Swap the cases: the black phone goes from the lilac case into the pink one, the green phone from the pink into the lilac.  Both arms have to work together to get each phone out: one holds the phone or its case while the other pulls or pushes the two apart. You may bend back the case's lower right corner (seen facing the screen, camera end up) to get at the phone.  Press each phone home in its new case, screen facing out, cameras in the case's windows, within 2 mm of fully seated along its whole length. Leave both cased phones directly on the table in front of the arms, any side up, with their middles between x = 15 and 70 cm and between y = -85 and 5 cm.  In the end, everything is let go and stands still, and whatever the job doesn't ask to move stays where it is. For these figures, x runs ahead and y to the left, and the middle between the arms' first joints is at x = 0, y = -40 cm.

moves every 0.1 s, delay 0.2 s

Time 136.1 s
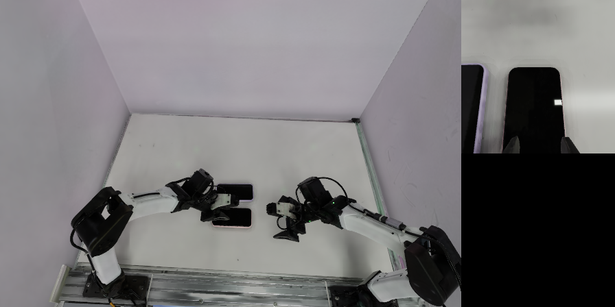C555 R538721331429571500496497400094 L499732344570571495495498400037

L500516505504498504500
L499515504504499504500
L497516502503499504500
L491521498501499508500
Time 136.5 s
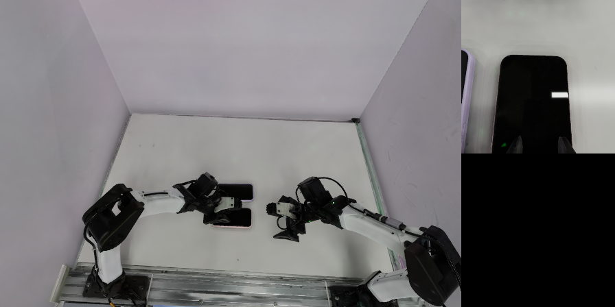C555 R538721331429571500496497400094 L500740344564576495497495400032

L486526494498498511500
L481530491497498513500
L478533489496498515500
L476535488495498516500
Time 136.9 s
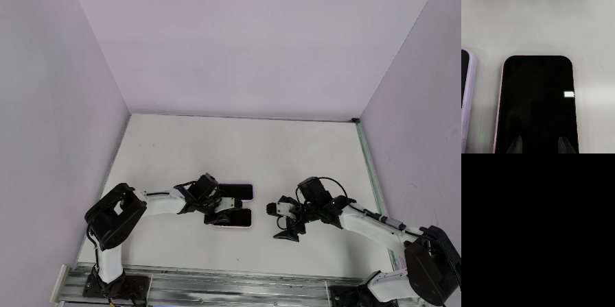C555 R538721331429571500496497400094 L500741344565576496497497400032

L475536486495498517500
L474538485494498518500
L472540484493498518500
L470542483493497519500
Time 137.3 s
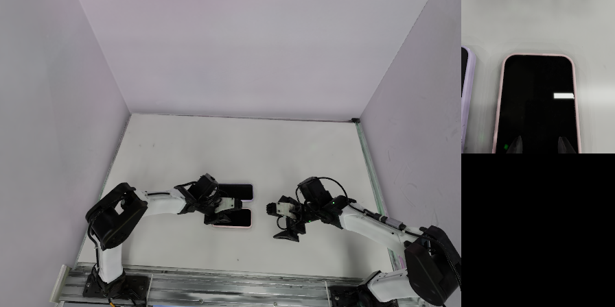C555 R538721331429571500496497400094 L500742344565576496498497400032

L469544483493497520500
L468545482492497520500
L468544482492497520500
L468544482492497520500
L468544482492497521500
L468544482492497521500
L468544482492497521500
L468544482492497521500
L468544482492497521500
L468544482492497521500
L478530488495498515500
L488516493499499509500
L494504497501500505500
L500491500503500502500
L497481500502500503500
L495471500502500503500
L486456503502500500540
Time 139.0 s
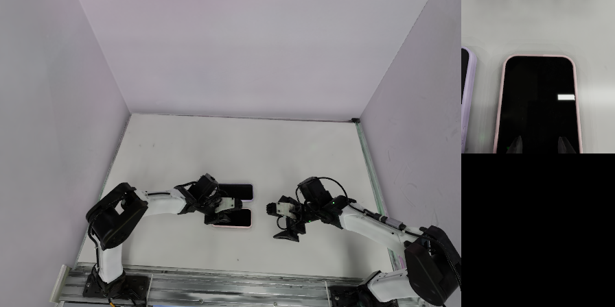C555 R538721331429571500496497400094 L500742345565576496498497400032

L481441510504500495540
L471432520505501492540
L462431528504502490519
L460442529503504490514
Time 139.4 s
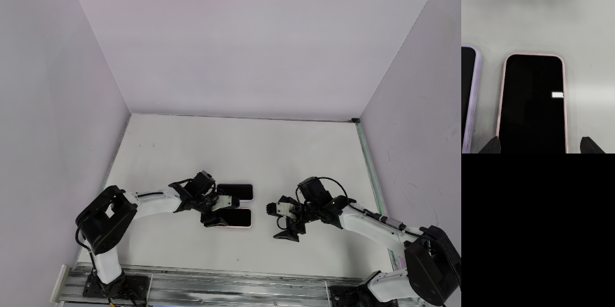C555 R538721331429571500496497400094 L498736343564577495498495400070

L464451524502506490500
L476465511502507492500
L486473502502508493500
L494477497502507494500
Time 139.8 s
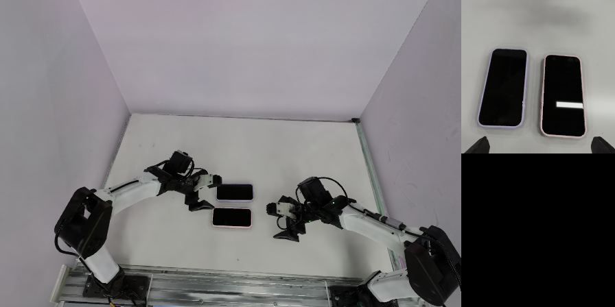C555 R538721331429571500496497400094 L484720357572569500503497400089

L497477499503506494500
L495476503504505494500
L495476505505504494500
L497478504505504495500
